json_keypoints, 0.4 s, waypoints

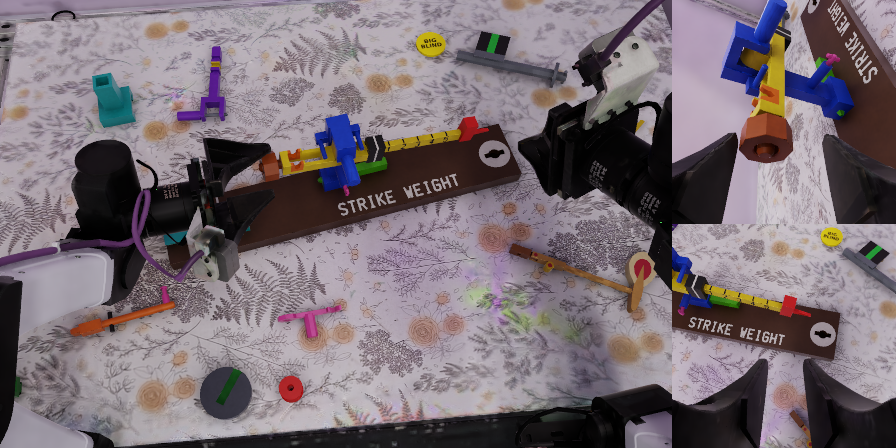R 301 -221 244, 84 37 -39, 40 -92 0, 28. L 339 87 138, 18 -98 -12, -46 2 -89, 62. Camera -47 19 813, 42 -2 -91, -7 -100 -1
{"right": {"points": [199.8, -266.2, 289.9, 291.4, -199.4, 243.7, 310.8, -243.6, 243.6]}, "left": {"points": [317.2, 203.9, 151.9, 320.1, 87.7, 101.4, 357.5, 85.8, 174.4]}}

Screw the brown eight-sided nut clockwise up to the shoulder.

{"right": {"points": [199.8, -266.2, 289.8, 291.3, -199.2, 243.6, 310.9, -243.7, 243.4]}, "left": {"points": [322.5, 206.0, 162.3, 305.9, 82.5, 138.1, 384.8, 95.5, 159.3]}}
